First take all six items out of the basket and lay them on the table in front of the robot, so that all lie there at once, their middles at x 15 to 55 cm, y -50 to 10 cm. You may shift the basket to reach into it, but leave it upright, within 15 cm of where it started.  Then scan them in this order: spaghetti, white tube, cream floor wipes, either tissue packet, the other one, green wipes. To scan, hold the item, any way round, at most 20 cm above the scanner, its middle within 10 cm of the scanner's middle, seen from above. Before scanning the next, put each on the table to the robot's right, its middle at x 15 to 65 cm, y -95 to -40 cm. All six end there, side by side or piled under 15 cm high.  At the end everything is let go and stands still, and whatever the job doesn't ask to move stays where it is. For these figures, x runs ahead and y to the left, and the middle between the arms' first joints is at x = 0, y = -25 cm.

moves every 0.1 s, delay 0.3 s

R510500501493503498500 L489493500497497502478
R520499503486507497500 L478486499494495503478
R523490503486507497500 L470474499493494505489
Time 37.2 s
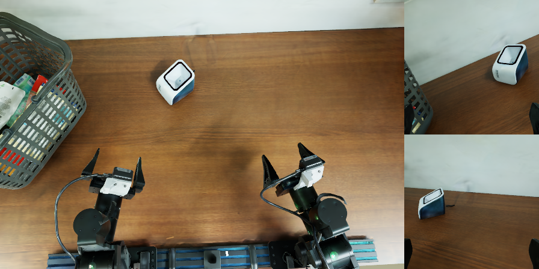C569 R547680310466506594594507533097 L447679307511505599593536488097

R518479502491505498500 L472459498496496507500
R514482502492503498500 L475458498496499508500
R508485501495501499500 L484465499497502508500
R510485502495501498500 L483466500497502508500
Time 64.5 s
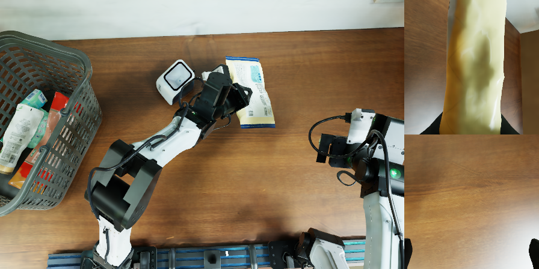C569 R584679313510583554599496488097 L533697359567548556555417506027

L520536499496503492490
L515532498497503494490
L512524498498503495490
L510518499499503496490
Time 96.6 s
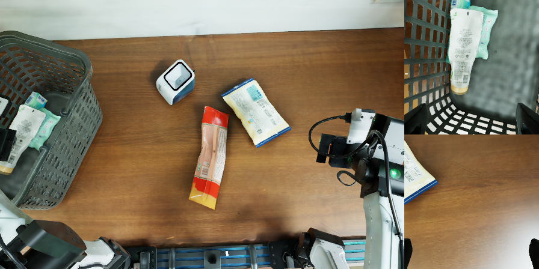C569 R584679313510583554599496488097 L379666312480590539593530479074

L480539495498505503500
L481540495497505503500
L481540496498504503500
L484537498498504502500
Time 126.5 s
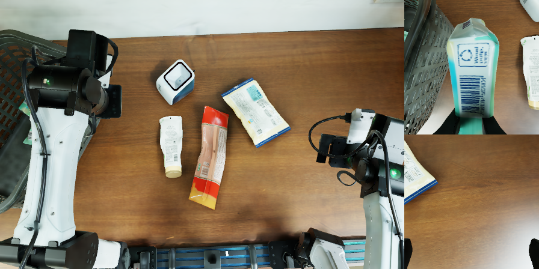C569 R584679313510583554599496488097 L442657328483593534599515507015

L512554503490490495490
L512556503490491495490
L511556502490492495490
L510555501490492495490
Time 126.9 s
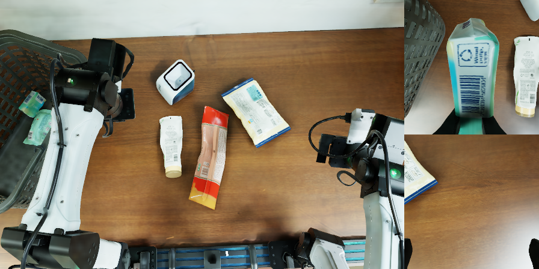C569 R584679313510583554599496488097 L446668330486595529598510516015

L509556501490493495490
L508557500490493495490
L507556499490493495490
L506556497490493496490
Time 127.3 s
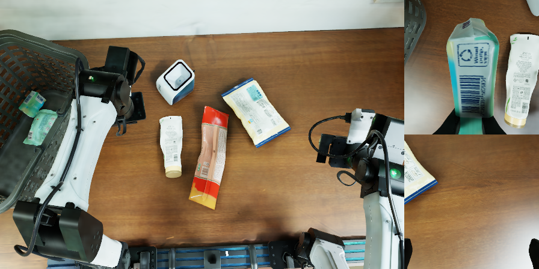C569 R584679313510583554599496488097 L450682333490597522597505522015

L504557496491494497490
L503557495491494497490
L501555493491495498490
L500550492492495498490
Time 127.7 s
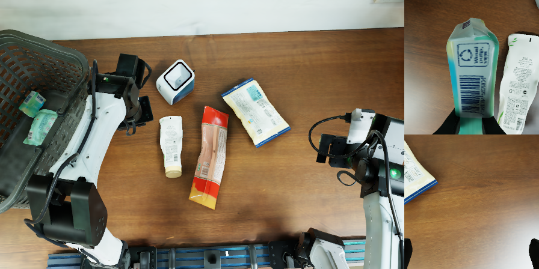C569 R584679313510583554599496488097 L452698336494599516596501528015

L499544491493496499490
L498539490494497500490
L498530490494498500490
L497527489495498501490
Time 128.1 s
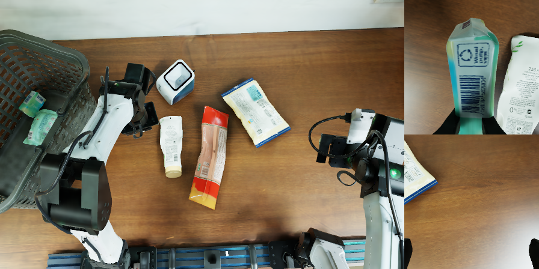C569 R584679313510583554599496488097 L454709337497599512595499531015

L496526489496499501490
L496526488495499501490
L496526487494499502490
L496525488495499502490
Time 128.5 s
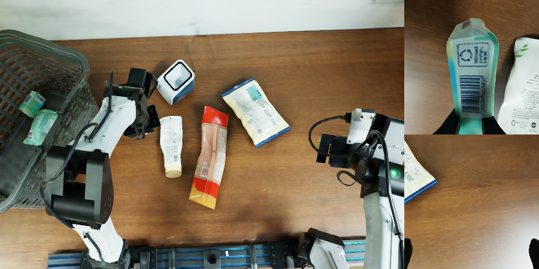C569 R584679313510583554599496488097 L454714337498599513595498532015

L495525489495499502490
L495525488495499502490
L495523488495499502490
L495519487495499502490
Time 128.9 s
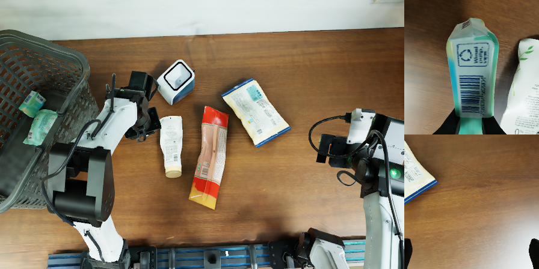C569 R584679313510583554599496488097 L454717337498599512595498532015

L495516488496499502490
L495515489496499502490
L495515489496499502490
L495515489496499502490
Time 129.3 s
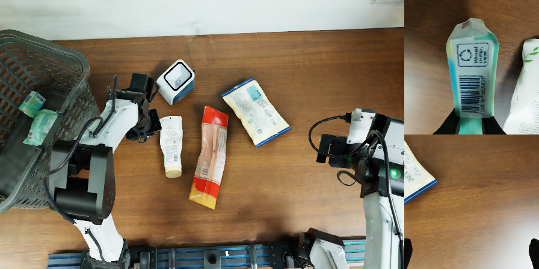C569 R584679313510583554599496488097 L454719337498599511595499532015

L496512491496499501490
L497507494498499501528
L498504496499499501528
L498504497499499501520
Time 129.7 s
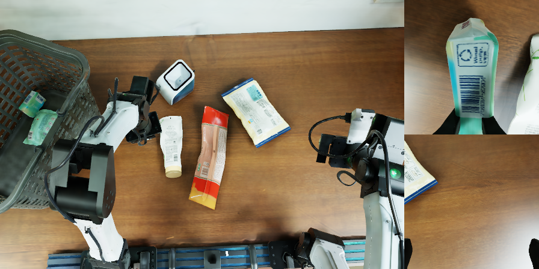C569 R584679313510583554599496488097 L454722335497600509595500532015

L498501500
L498499501
L498499501
L499499501
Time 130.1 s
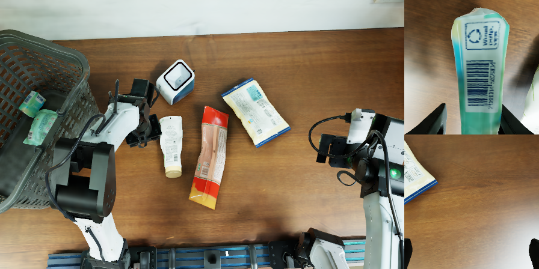C569 R584679313510583554599496488097 L454723334497600507595500533041

L499499501
hold
hold
L500486502
L501473503
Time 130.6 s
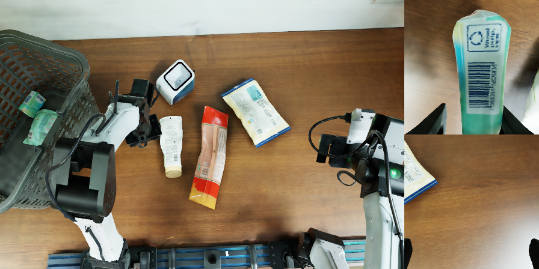C569 R584679313510583554599496488097 L454723334496600508595501533041

L501451507
L503431518506501499500
L501416521510502500500
L499410519513504501500
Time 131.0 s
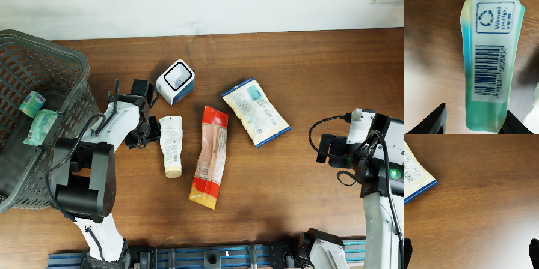C569 R584679313510583554599496488097 L453718331495600500594504532041

L495410515514506502500
L492412511514508504500
L486413508515510506511
L481414505516512507511
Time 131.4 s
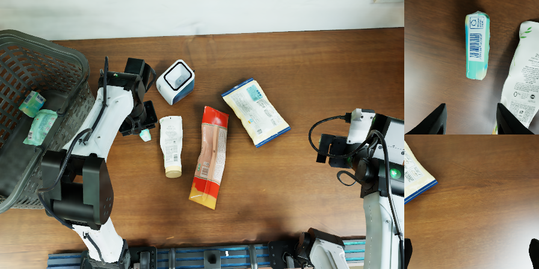C569 R584679313510583554599496488097 L453697334494600505595504531041

L474415503517514509506
L469416502518516510500
L460422501518518511500
L452427501516519512500
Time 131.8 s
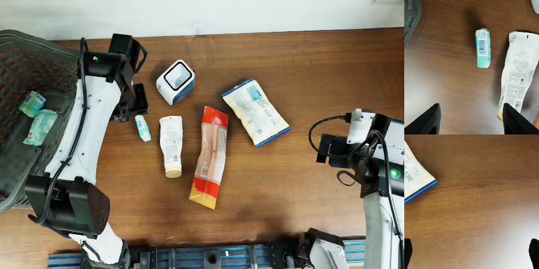C569 R584679313510583554599496488097 L447671336488598519597508522052

L451443500512519512500
L456457501510519511500
L461468500507518509500
L462473503507518508500
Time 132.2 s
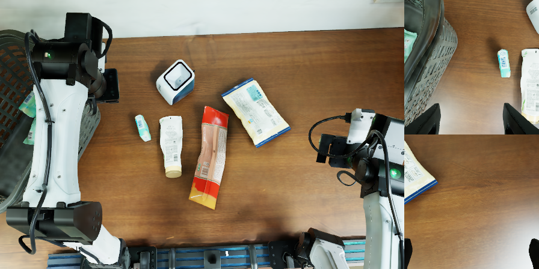C569 R584679313510583554599496488097 L431653337482593533598515511052

L463476505507518507500
L464482506506518506500
L466490508505518506500
L467500510504518506500
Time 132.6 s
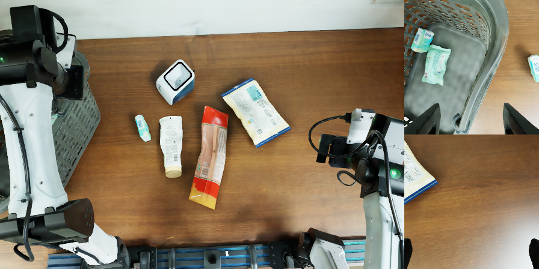C569 R584679313510583554599496488097 L417649337478590537597523502052

L469509509502518506500
L473522506499517505500
L475526505499517504500
L478527504499516504500
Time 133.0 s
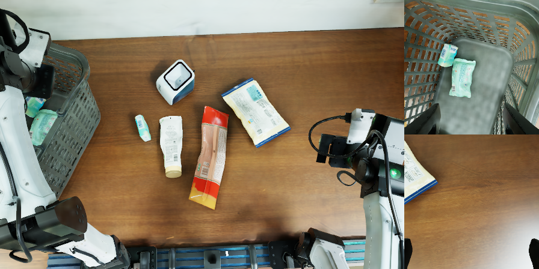C569 R584679313510583554599496488097 L401650340475586545595531492052

L479526504500516504500
L481527504500515504500
L482528504500515504500
L483530505500514504500
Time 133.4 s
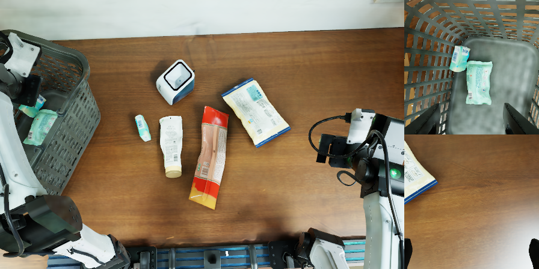C569 R584679313510583554599496488097 L390660342475585547591536482052

L483533505500514504500
L484535506499513503500
L485538507498513502500
L485539508499512502500
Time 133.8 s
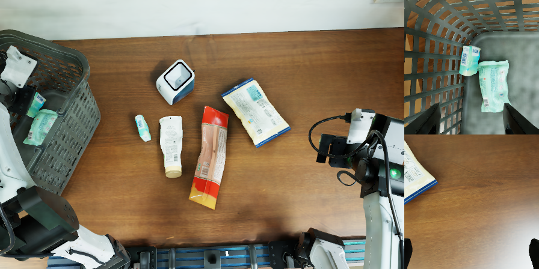C569 R584679313510583554599496488097 L382670343474583549587543474052

L486538508499512502500
L487539509499511501500
L488537511499510501500
L491535511500509500500
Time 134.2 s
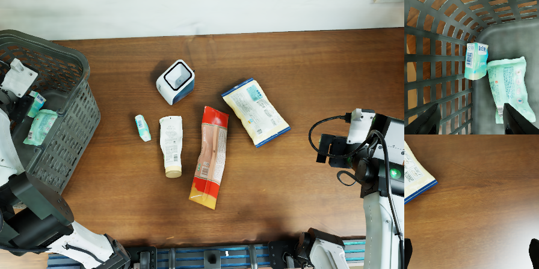C569 R584679313510583554599496488097 L374683345474582550582546467052

L495526509500508500500
L498521509500507499500
L499516510501506499500
L500515511501505498500
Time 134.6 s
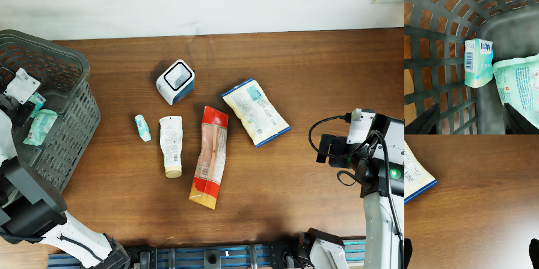C569 R584679313510583554599496488097 L370693348474582550580548463052

L501513510501504498500
L501510509501504498500
L501506510502504499500
L501505510502504499500
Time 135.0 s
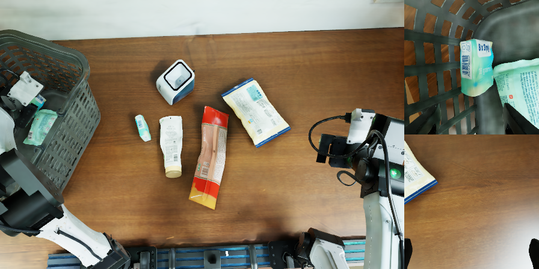C569 R584679313510583554599496488097 L368699350475583550579547461052

L501504511503504499500
L501504511502504499500
L502502510502504499500
L503499509502504499500
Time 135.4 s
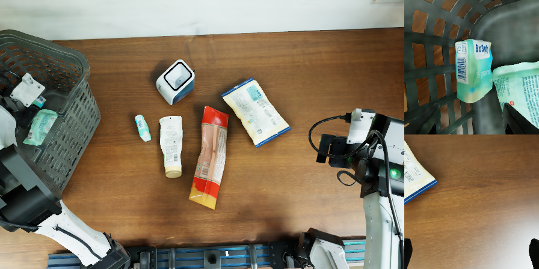C569 R584679313510583554599496488097 L367702351475583550579547461052

L503495509503504499500
L503493509503504500500
L502493509503504500500
L502493509503504500500
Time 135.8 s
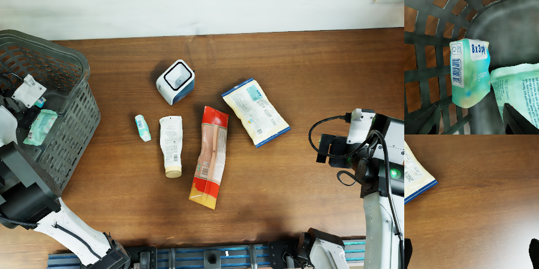C569 R584679313510583554599496488097 L367704351476584549579546460052

L502493509503503500500
L501494507503502500500
L500495505
L500497503
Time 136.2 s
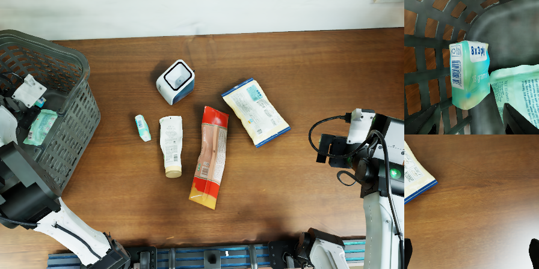C569 R584679313510583554599496488097 L368703352477583550579546459052

L500498501
hold
hold
hold
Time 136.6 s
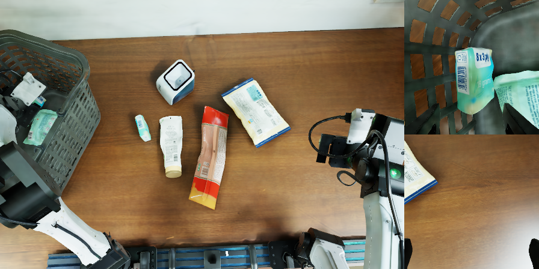C569 R584679313510583554599496488097 L368702353477582552578547460052

L495510505500499501500
L490518509499498502500
L491520507498498501500
L491520505497497501500
L490513506498497502500
L491507505499497503500
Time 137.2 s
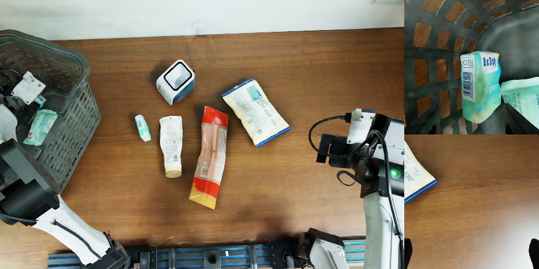C569 R584679313510583554599496488097 L366707355477582552578548460052

L493509502499497503500
L494510500499497502500
L495512499499497502500
L497512497498497501500
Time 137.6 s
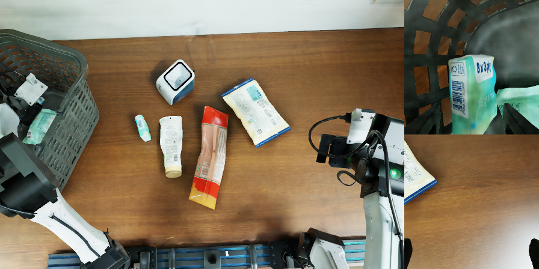C569 R584679313510583554599496488097 L364710357477582552578548460052

L498514495497497501500
L499516494497497500500
L499519494497497500500
L500522492496497500500
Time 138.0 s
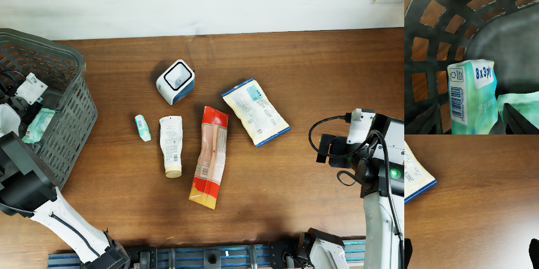C569 R584679313510583554599496488097 L363710359476581554577550461052

L501521491496497499500
L502519490495497499500
L502518489495497499500
L502517489495497499500
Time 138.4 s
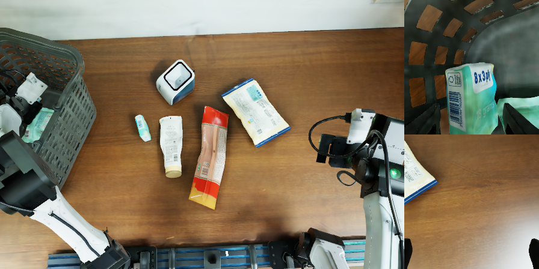C569 R584679313510583554599496488097 L363712360475580555577551461052

L502517489495497499500
L502517489495497499500
L502513491496498499500
L503509494497499499500
L503508495
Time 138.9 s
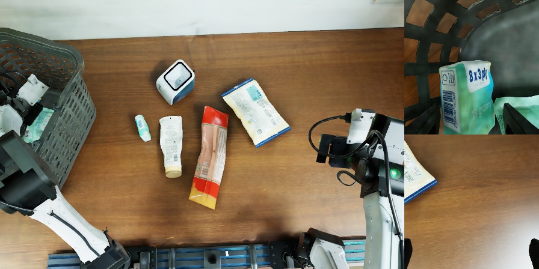C569 R584679313510583554599496488097 L362714358473581553577551461052

L503508496
L503507496
L503507496
L503507496
L503506496
L503506497
L502505498
L502505498
L502505498
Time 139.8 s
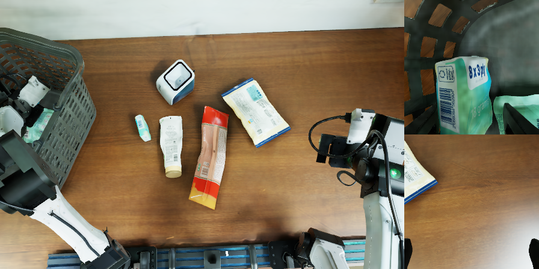C569 R584679313510583554599496488097 L362714358473581552577551462052

L502505498
L502505498
L502505498
L502505498
L502504498
L502505498
L502505498
L502505498499500499460
L502504498499500499460
L499499501500500500469
L499496502501500500482
L499496503501500500483
L499496503501500500483
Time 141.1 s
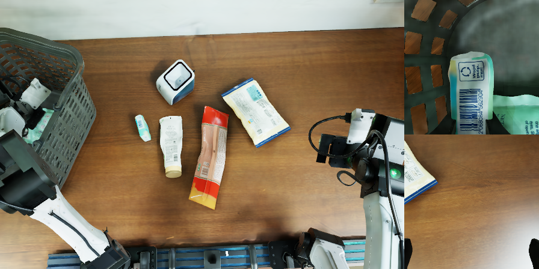C569 R584679313510583554599496488097 L363716357474582551578549461018

L499488501
L500480499
L502466498
L504451498503499501490
L507430498506497502490
